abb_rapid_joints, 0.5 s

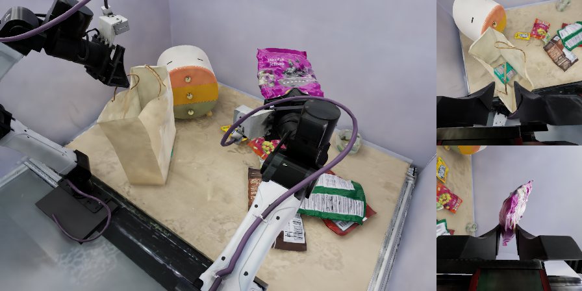R joints 1 56 64 -15 -44 -91, 327 -201 419, 70 71 -9, 11 3 99, 33. L joints -32 61 98 -78 -18 -14, 205 231 374, 76 -12 -63, -16 -99 -1, 44. Camera -184 -364 819, 56 39 -73, 58 -82 0
T_ROB_R: MoveAbsJ [1.0,55.5,64.2,-14.6,-44.1,-90.9], vmax, fine, tool0;
T_ROB_R: g_MoveTo 33.3;
T_ROB_L: MoveAbsJ [-32.0,61.2,98.1,-77.9,-17.7,-14.0], vmax, fine, tool0;
T_ROB_L: g_MoveTo 44.3;

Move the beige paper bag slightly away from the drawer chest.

T_ROB_R: g_MoveTo 22.2;
T_ROB_L: MoveAbsJ [-29.6,61.0,93.0,-71.5,-14.4,-11.1], vmax, fine, tool0;
T_ROB_L: g_MoveTo 39.4;
